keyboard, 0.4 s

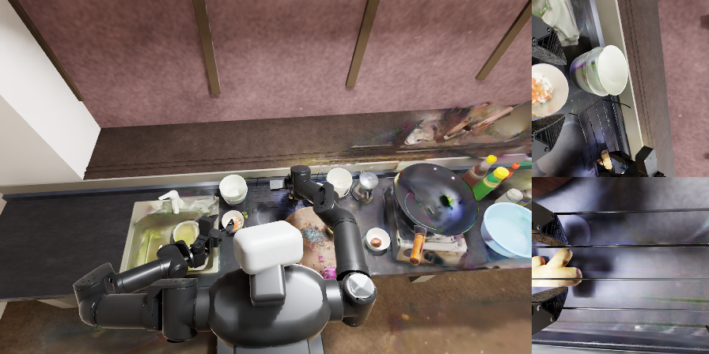R 129 1326 772, -1 98 19, -8 -19 98, 50. L -199 1160 573, 28 46 84, 95 0 -31, 63. Camera 1353, -1 83 56, 100 1 0

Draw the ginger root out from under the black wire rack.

R> f1 x6 L> x1
